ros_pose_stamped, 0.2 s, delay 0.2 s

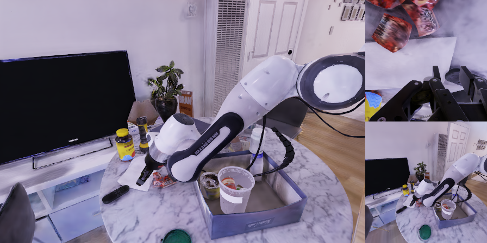R 774 341 50, 45 30 -84, -53 85 2, 33. Camera 238 598 591, 66 -61 -45, -69 -72 -3
pose: {position: {x: 0.7740, y: 0.3414, z: 0.0499}, orientation: {x: -0.260, y: 0.923, z: 0.089, w: 0.268}}
gripper: {position: 0.0331}

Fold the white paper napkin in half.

pose: {position: {x: 0.7899, y: 0.3522, z: 0.0327}, orientation: {x: -0.257, y: 0.919, z: 0.081, w: 0.288}}
gripper: {position: 0.0335}
